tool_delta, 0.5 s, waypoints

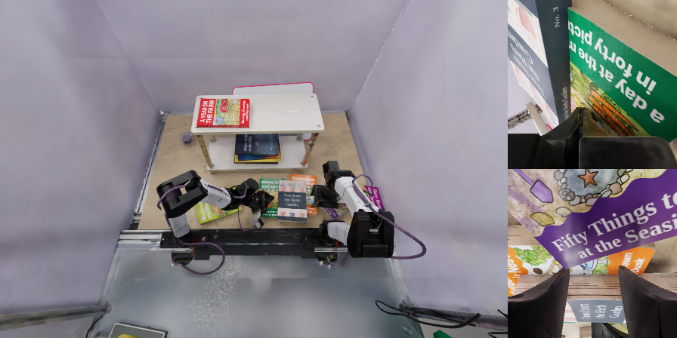R 271 904 342, 3 100 2, -9 2 -100, 49. L 77 919 354, 80 60 -2, -60 80 -3, 0. Camera 952, -1 87 49, 100 1 0

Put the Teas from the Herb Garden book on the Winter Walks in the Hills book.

R500505504498501500501 L504505500499501498500
